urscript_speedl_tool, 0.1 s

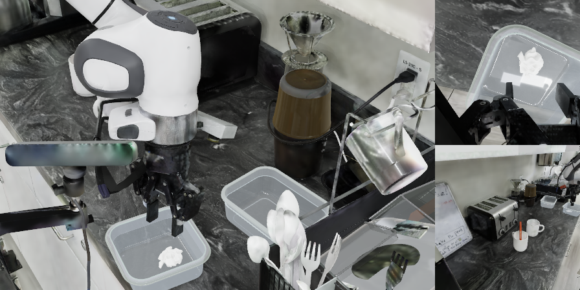R -85 674 699, -6 99 -13, 78 -3 -63, 53. Camera 761, 0 59 80, 100 0 0

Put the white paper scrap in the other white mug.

speedl(in_tool([-0.003, 0.005, 0.005, 0.04, 0.01, -0.01]), a=5)
rq_move(103)
